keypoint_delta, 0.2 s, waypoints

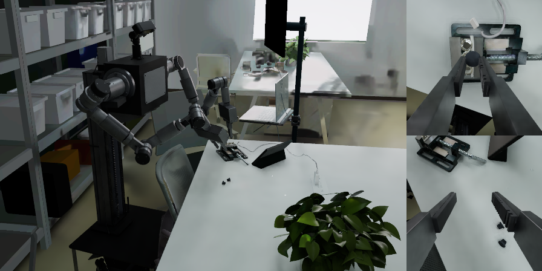R 87 721 1803, 40 77 49, 77 1 -64, 44. L 152 763 2098, 14 99 -1, 31 -5 -95, 16. Camera 870, 0 34 94, 100 0 0

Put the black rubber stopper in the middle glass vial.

R500500500503500497497500503 L500505501494501516504500486
